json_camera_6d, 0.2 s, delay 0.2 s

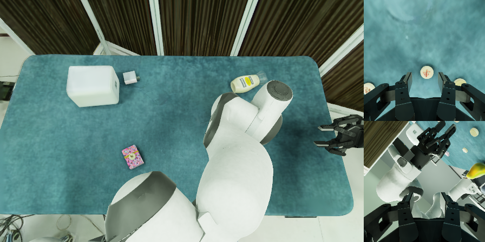R 447 48 683, -100 -1 -1, -1 92 39, 44. L 246 43 857, -2 37 93, 71 66 -25, 44. Camera 854, 1 -37 -93
{"right": {"position": [0.447, 0.048, 0.683], "rotation": [-0.004, -0.390, 0.921, -0.008, 0.921, 0.390], "gripper": 0.044}, "left": {"position": [0.246, 0.043, 0.857], "rotation": [0.708, -0.651, 0.275, 0.706, 0.661, -0.252], "gripper": 0.044}}

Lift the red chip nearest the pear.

{"right": {"position": [0.447, 0.048, 0.683], "rotation": [-0.002, -0.390, 0.921, -0.007, 0.921, 0.390], "gripper": 0.044}, "left": {"position": [0.248, 0.042, 0.857], "rotation": [0.710, -0.650, 0.273, 0.704, 0.661, -0.259], "gripper": 0.044}}
